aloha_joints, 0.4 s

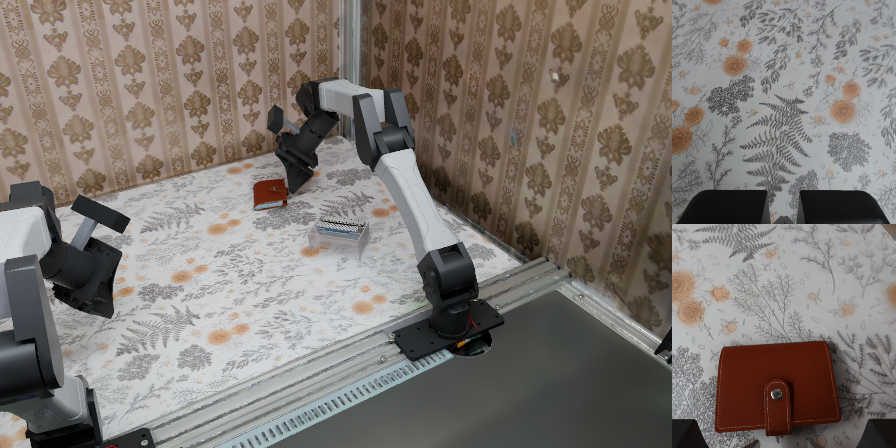R joints -2 148 137 -63 -35 -63, 543 -263 31, 24 57 -79, 91 -41 -2, 38. L joints -9 57 43 -51 31 47, 191 217 109, 29 -57 -77, -89 -46 1, 0. Camera -630 252 762, 74 -39 -55, -47 -88 0
[-0.149, 0.994, 0.753, -0.884, 0.544, 0.812, 0.00, -0.043, 2.588, 2.387, -1.096, -0.614, -1.094, 0.51]

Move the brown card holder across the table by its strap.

[-0.149, 0.994, 0.753, -0.884, 0.544, 0.812, 0.00, -0.024, 2.623, 2.406, -1.094, -0.591, -1.086, 0.51]
